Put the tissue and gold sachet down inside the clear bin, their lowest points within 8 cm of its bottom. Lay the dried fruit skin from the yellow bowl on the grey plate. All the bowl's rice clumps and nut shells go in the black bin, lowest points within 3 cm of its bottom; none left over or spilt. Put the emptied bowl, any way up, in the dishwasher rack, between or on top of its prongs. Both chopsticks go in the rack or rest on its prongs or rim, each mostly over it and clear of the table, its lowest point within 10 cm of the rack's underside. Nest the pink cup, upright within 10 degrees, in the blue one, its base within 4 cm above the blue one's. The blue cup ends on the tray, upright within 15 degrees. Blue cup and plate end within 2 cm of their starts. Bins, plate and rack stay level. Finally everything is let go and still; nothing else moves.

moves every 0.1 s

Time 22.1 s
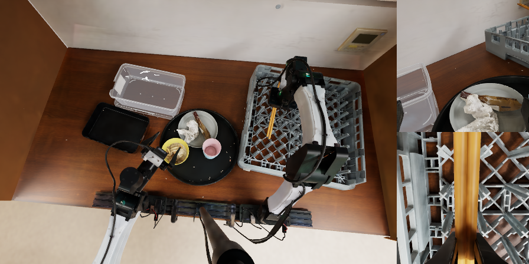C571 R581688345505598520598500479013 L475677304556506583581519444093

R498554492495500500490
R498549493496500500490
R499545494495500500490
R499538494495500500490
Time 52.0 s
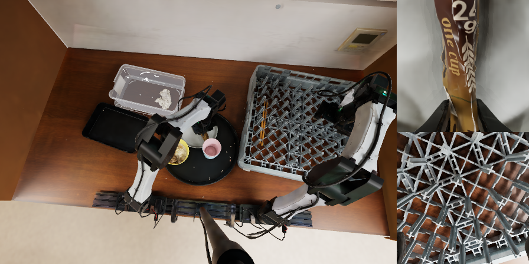C571 R623677320509599512584499446092 L506718327496600495590506542021

L500417521505500496490
L495414519507500495490
L493428514507501495490
L496440512508501494490
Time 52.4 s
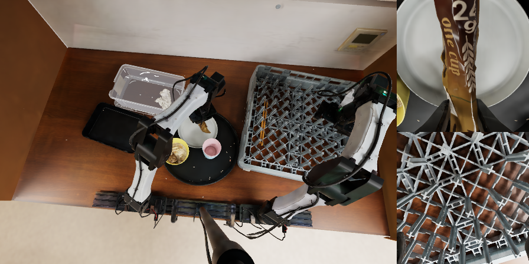C571 R623677320509599512584499446092 L503698331496600494590506543021

L500458508507501495490
L502471505506501496490
L502477504505501496490
L502478503505501496490
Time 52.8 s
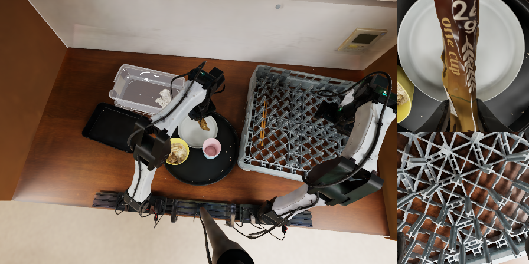C571 R623677320509599512584499446092 L502694332497600495590505543021

L503479503505501496490
L503479503506500496490
L502481503505500497490
L502485502504500498490
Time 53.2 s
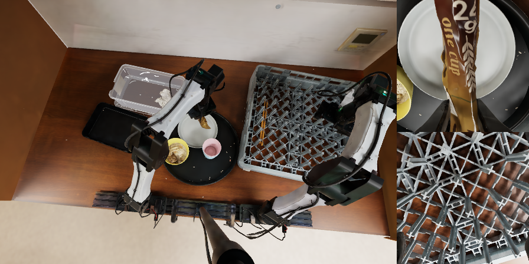C571 R623677320509599512584499446092 L503690333500600499591501542021

L501494501
hold
L500502499
L500502499
L500502499
L500502499
L500502499
L499502499
L499502500
L499502499
L500502500
L499502499
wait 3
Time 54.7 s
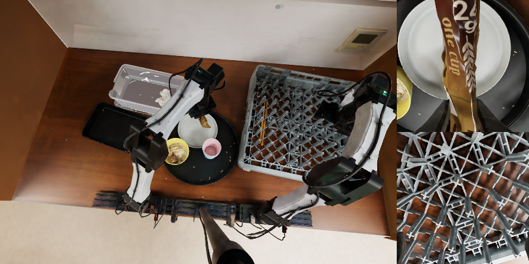C571 R623677320509599512584499446092 L503689333500600500591500542021

hold
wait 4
L491500507501496499490
L481499513502493499490
L461497526504485498490
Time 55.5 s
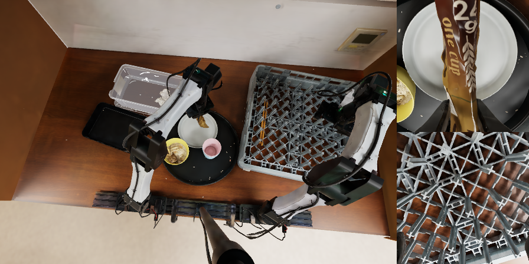C571 R623677320509599512584499446092 L499691334500600499589501546021

L445493537507478497490
L433491544509473496490
L429491546510472496490
L429493546509471497490
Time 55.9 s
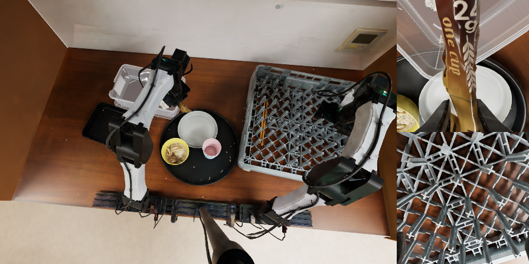C571 R623677320509599512584499446092 L477689349503600508572492569021

L429494545509471497490
L430493548510471497490
L431494552510471497490
L435504549507472497490
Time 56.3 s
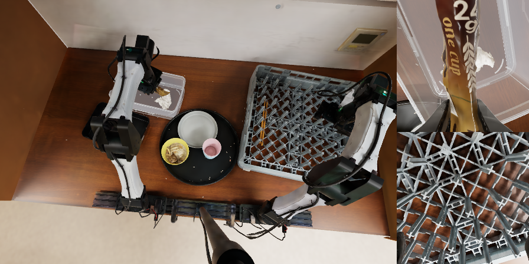C571 R623677320509599512584499446092 L453685364502598520546481587021

L439513546504474497490
L456531534498480498490
L471546524494486498490
L487560512489492498490
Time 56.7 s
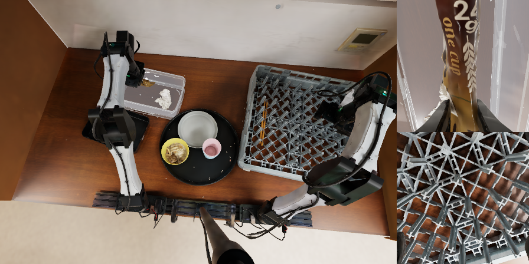C571 R623677320509599512584499446092 L438692374499598521527480594021

L496566506486496498490
L500563504487498498490
L501559504489499499490
L501547503492499499490
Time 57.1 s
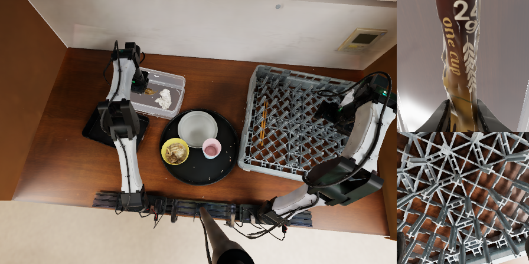C571 R623677320509599512584499446092 L437714374500600504525496597021

L501538503494499499490
L501523503496499499490
L501513504
L501508504
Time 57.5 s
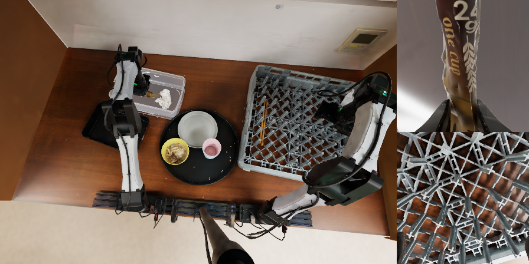C571 R623677320509599512584499446092 L437720374500600500525500597020

L501508504
L502509502500499499522
L502509502500499499522
L501509501499499499518
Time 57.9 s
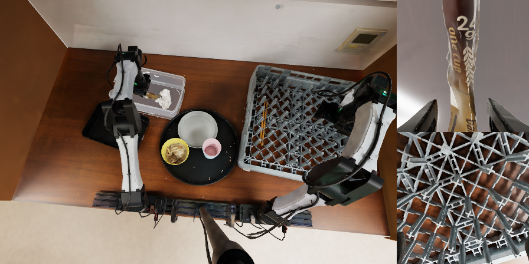C571 R623677320509599512584499446092 L437719375500600501524499597041

L501509500
L501506501
hold
L500496502
